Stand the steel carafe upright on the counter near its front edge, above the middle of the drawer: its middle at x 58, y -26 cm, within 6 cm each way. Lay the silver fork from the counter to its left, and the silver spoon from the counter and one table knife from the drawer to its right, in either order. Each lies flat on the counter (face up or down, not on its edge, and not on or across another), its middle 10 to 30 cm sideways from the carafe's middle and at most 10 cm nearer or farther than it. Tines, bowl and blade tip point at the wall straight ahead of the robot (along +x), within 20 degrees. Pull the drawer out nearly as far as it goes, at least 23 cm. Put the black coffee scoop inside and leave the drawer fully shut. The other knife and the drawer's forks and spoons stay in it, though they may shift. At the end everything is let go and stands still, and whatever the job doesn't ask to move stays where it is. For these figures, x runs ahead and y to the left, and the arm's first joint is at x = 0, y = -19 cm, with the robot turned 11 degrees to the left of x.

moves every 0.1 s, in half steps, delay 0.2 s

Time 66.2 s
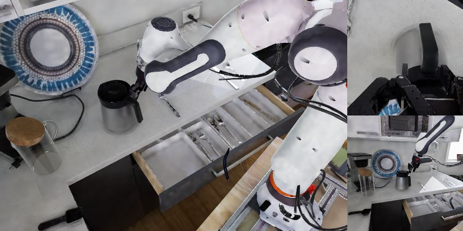C549 R467686433471594517448499414050e575577364

R503496492
R503496494
R503496494
R503496494
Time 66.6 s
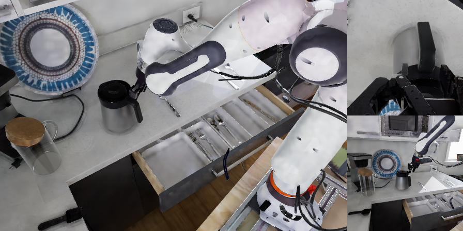C549 R467686433469594517450499413050e576577363

R503498494
R503498494
R501498496
hold
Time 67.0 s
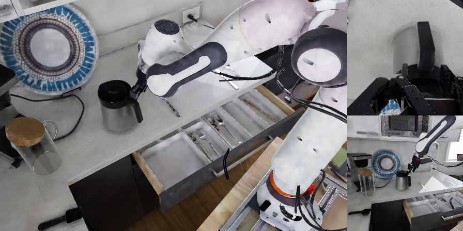C549 R467686432468593518450500413050e576576363

hold
hold
hold
hold
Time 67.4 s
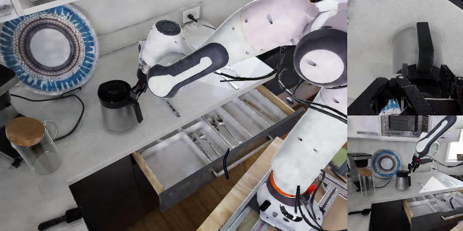C549 R468686432468593519450500413050e576576362

R484524498
R469546496
R465572496
R466590502
R475576507
R479570511
R481558512
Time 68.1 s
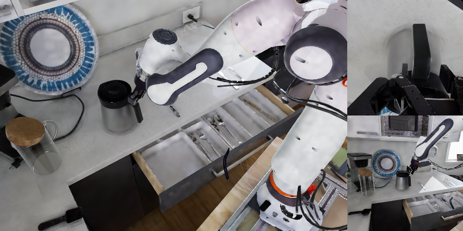C549 R464693430467593518451500413050e573578366

R483550512
R484544514
R480536517
R476528519
